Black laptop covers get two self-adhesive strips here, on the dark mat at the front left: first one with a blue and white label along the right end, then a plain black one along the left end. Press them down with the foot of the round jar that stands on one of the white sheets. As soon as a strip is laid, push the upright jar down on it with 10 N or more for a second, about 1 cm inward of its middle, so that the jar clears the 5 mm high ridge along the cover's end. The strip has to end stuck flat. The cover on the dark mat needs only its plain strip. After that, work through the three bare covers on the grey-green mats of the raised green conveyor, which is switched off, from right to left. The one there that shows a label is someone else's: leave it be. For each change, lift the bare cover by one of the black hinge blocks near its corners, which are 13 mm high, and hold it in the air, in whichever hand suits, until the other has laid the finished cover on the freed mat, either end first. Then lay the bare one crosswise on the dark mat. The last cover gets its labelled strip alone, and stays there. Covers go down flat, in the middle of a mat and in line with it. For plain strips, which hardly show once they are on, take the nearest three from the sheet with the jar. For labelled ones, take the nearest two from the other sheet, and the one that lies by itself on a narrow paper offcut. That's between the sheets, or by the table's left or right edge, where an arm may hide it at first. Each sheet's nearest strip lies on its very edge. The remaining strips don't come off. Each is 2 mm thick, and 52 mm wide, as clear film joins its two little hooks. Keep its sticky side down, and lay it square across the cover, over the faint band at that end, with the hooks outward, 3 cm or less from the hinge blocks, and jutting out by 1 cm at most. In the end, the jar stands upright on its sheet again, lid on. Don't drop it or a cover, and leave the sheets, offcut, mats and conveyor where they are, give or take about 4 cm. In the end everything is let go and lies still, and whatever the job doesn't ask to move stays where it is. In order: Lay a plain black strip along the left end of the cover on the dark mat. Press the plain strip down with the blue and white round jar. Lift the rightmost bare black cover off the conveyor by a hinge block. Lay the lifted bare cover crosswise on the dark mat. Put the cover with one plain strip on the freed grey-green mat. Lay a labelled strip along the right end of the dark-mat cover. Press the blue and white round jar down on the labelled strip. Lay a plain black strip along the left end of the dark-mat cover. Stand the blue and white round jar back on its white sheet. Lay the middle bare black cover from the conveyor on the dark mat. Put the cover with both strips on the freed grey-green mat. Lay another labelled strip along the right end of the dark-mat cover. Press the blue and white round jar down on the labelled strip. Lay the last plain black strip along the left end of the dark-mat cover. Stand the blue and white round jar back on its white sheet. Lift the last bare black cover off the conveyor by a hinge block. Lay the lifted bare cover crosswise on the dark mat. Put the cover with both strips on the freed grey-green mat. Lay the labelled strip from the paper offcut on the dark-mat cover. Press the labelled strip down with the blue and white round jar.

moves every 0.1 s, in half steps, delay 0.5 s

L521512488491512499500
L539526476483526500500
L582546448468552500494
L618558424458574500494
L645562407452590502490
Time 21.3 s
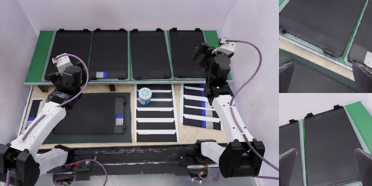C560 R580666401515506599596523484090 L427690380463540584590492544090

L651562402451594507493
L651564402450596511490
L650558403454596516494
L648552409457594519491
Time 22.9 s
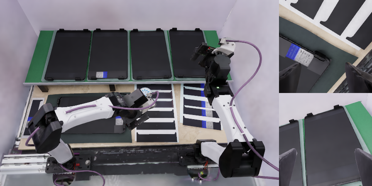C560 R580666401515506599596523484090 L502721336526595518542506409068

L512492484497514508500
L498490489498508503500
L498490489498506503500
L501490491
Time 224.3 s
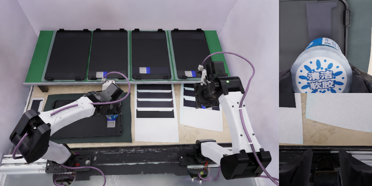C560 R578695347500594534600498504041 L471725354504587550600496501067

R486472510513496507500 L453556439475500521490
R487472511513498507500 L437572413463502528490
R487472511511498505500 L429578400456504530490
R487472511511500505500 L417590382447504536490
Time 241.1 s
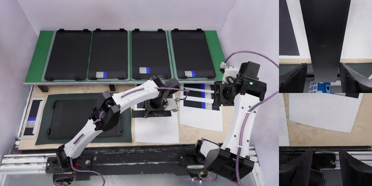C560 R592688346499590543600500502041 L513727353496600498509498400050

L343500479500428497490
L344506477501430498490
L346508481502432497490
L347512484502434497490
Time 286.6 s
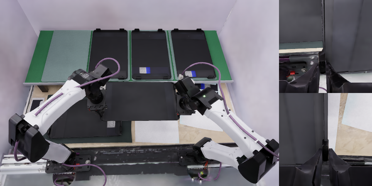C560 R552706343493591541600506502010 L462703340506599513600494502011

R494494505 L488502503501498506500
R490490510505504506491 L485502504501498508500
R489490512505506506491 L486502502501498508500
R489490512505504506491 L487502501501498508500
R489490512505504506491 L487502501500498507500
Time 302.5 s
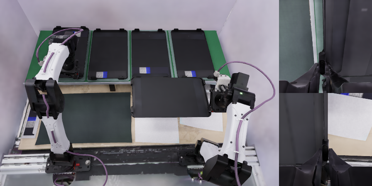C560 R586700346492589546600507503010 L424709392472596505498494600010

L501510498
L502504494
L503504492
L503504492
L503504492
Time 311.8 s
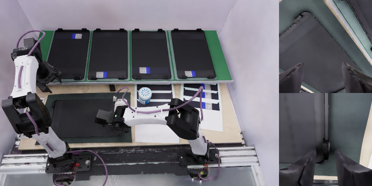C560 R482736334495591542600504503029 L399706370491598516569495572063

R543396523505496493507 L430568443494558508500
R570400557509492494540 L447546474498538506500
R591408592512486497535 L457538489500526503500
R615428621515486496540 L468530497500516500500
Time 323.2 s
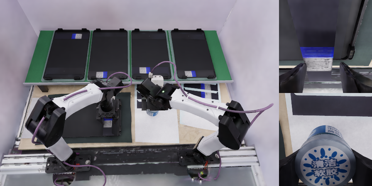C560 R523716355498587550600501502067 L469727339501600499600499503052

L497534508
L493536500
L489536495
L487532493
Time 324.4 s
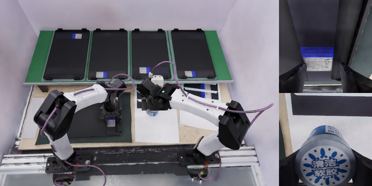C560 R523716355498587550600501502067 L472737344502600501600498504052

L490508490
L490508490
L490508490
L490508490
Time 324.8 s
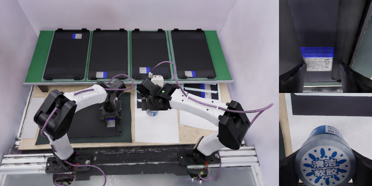C560 R523716355498587550600501502067 L472738343503600500600497504052

L490508490
L490508490
L490510490
L490510490
L489508492
R500500500500500500490 L493506493499502504508
L495504494
L498502496499502504514
L498500499499502504511
L496498499498500506508
L488498499499500509500
L488490499499500509500
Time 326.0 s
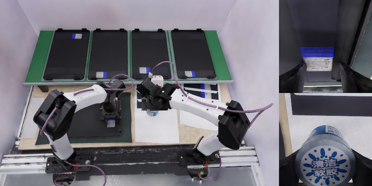C560 R523716355498587550600501502067 L472738343503600500600497504052

L490482500499500509500
L490462500500500510500
L493440500501502508500
L485414504504502505500
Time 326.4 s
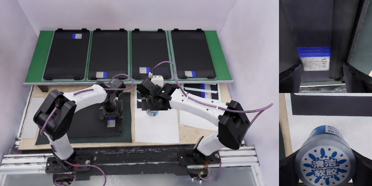C560 R523716355498587550600501502067 L473737343506600500600494503062

L475396507505504503500
R481500499500504500490 L430394504510510503500
R462500498500506500490 L389400504514518505500
R417498495500508497490 L347418504517520504500
R386494495500512497490 L323436497517522504500
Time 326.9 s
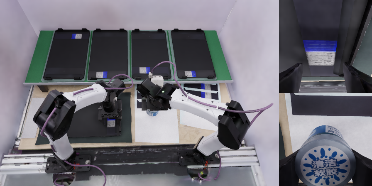C560 R523716355498587550600501502067 L471734342501600497600499503062

R360492493501510496490 L315450491515520506500
R352494490499510494490 L318454493515520506500
R354496491500508493490 L339456498517510504500
R356496495502508494490 L355460500517502504500
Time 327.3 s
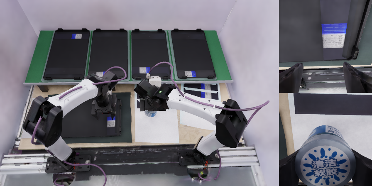C560 R518718354499588548600500503067 L459721345503600504600497500062

R378506499504506498490 L399470497510502503500
R400514502504504501490 L438474497509504501500
R454526502503506500490 L477478501507510500500
R488530506504506498490 L498478506507510497500
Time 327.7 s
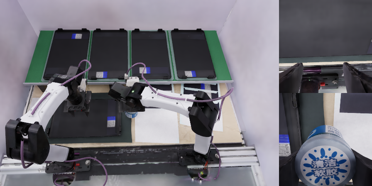C560 R489718353498588548600500504067 L429714345501599512600499502062

R510530507504506498490 L503478507507506497500
R511532508504506498490 L503478507508504499500
R511530508502504497490 L503478507507502500500
R510524507502504497490 L504478508507500500500
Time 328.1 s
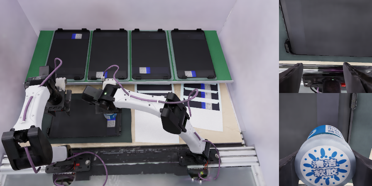C560 R467721352495587548600503505067 L415713344499599514600501505062

R510522507503504495490 L504480508507500500500
R515528506503504492490 L501482508507500500500
R519530504500504490490 L501490506
R522530501500504490490 L500496503
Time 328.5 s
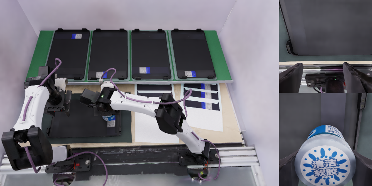C560 R468726352496587548600502504067 L415713344500599514600500502062

R533544492494504484490
R544560483488504479490
R562588465479502468490
R582620450469502458490
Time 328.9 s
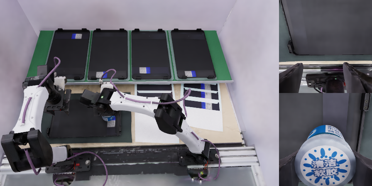C560 R467728353496587549600503504067 L415710344500598517600500502062

R592636443463500452490
R601652434460500447490
R600652436460502447490
R603652436460502447490
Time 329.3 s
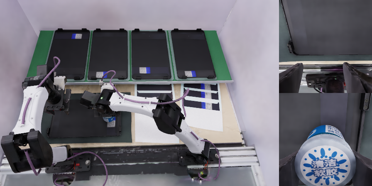C560 R467729352497587548600501504067 L415710344500598518600500502062

R603652436460502447490
R603650436458502448490
R603650436458502448490
R603652436458502448490
R603650436458502448490
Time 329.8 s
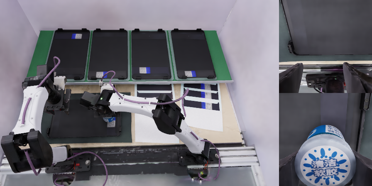C560 R467729352497587549600501504067 L415710344500598518600500502062

R601650437458502448490
R601650437458502448490
R603650436458502448490
R603650436458502448490
R603650436458502448490
R592634443462502453490
R584620452467502457490
R561580470478502472490
R538540488489504485490
R526514499496504492490
R513490507500504500490
R511486508502504501490
R511482508
R511484508
R511484508
R511484508
R511484508
R511484508
R511484508
R511484505
R509484504
R509486504
R509486504
R508486503
R506488502
R502490501
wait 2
R500506500
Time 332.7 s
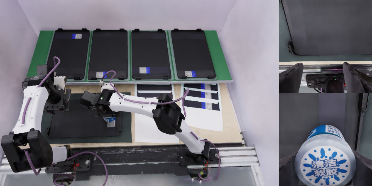C560 R468729353498587549600501503067 L415710344500598517600500502062

R501508498
R501506498
R501508498
R498504499
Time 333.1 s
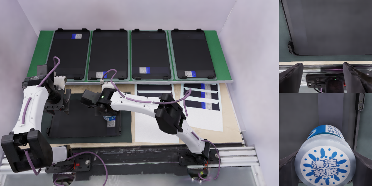C560 R468727353497587550600502502067 L415710344500598518600500502062

R497502500
R497504500
hold
R497492500
R497480500
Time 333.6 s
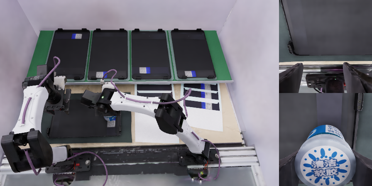C560 R469727353498587550600501502067 L415710344500598518600500502062

R502458501
R505432503
R519422521502494504490
R535422537504490508490
R581442563504490505490
R612462580504488505490
R631484589502488504490
R631496589501486506490
R617508581500490507490
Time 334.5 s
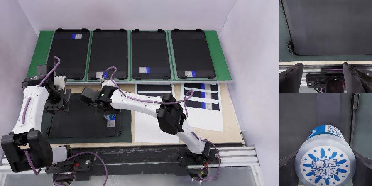C560 R471720354497586550600501503067 L415710344500598518600500502062

R606518576501492508490
R578532556500492507490
R554546538499492509490
R514546525500490510490
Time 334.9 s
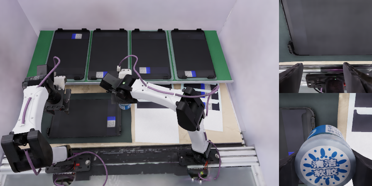C560 R492716366500586551600499502067 L415710344500598518600500502062

R483542517502488514490
R467528516506488516490
R464520516506490516490
R469514512503492512490
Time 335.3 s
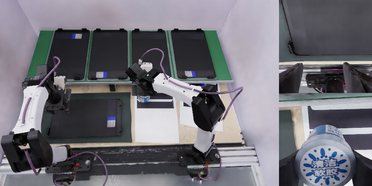C560 R516721377504586551600497497067 L415710344500598518600500502062

R471508509502492511490
R475506507500492510490
R478506504499492509490
R480508500498492506490
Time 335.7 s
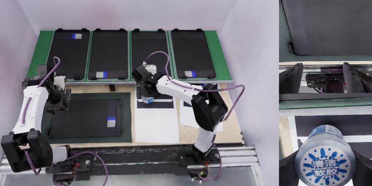C560 R517727378502586552600499499067 L415710344500598518600500502062

R480508500498492506490
R482508502498494506490
R489508502
R493508500
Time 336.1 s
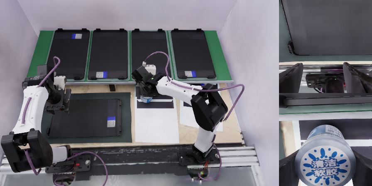C560 R516727379500585553600500500067 L415710344500598518600500502062

R497508498
R500510497
R503508500
R503508500
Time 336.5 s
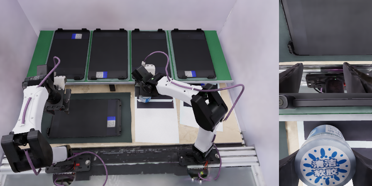C560 R514726380496585553600504502067 L415710344500598518600500502062

R503506500
hold
hold
hold
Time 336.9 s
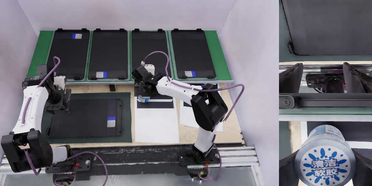C560 R514727380495585553600504503067 L415710344500598518600500502062

R503502500
R503504500
R503508500498500496490
R503512500
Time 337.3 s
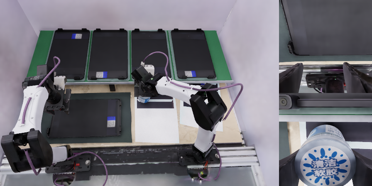C560 R514728379495585552600504503067 L415710344500598518600500502062

R503516500498500496490
R503516500498500496490
R503514500498502496490
R503514500
R502510501498502496524
R502504501498502499524
R502502501500502500520
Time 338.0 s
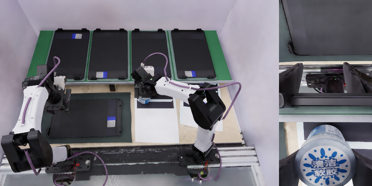C560 R514730379497586551600502503067 L415710344500598518600500502062

hold
hold
hold
R504502498
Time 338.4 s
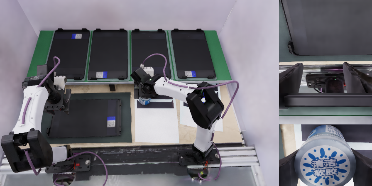C560 R514731379498587550600501503078 L415710344500598518600500502062

R504502498
R504502498
R504502498
R504502498
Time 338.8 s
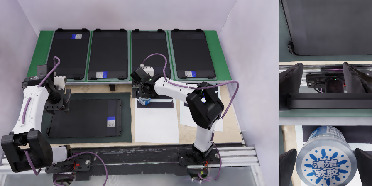C560 R514731379497586550600502503089 L415710344500598518600500502062

R504502498
R502502497
hold
R504502498
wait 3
R501498496
R500494493
R500484483
R501474474
R501458464
R499442457
R501414454
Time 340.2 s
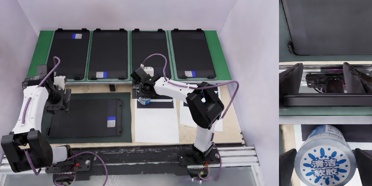C560 R515732379498587550600501502089 L415710344500598518600500502062

R502398452
R509386450
R513378450
R523376447505500503500
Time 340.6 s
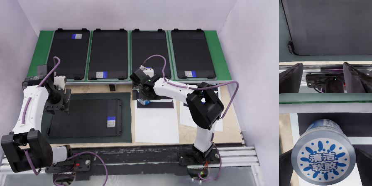C560 R515731376500588548600499502089 L415710344500598518600500502062

R536380442505500503500
R537402448
R533422457
R519446474
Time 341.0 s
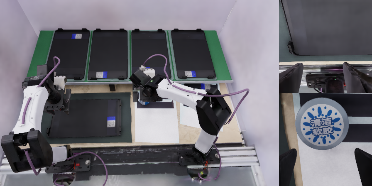C560 R516719367500588548600499502089 L415710344500598518600500502062

R508462486
R499468494504500505500
R496468499505500506500
R493468500507498507500
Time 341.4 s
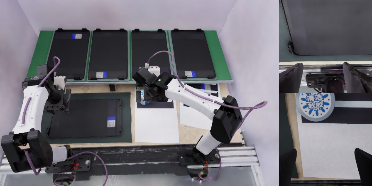C560 R521706360500588548600499502089 L415710344500598518600500502062

R492468501507498507500
R492472501507498507500
R494476501505498506500
R499488502
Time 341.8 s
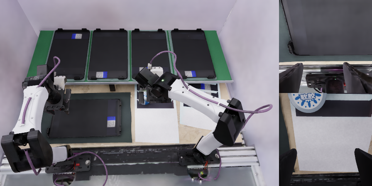C560 R523705358502588547600497502089 L415710344500598518600500502062

hold
hold
R500504500
R500504500
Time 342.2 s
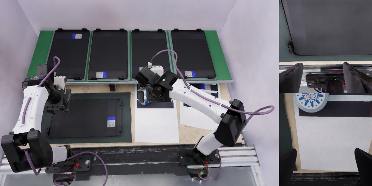C560 R522702358499587549600500502089 L415710344500598518600500502062

R500504500
R500504500
R500504500
R500504500
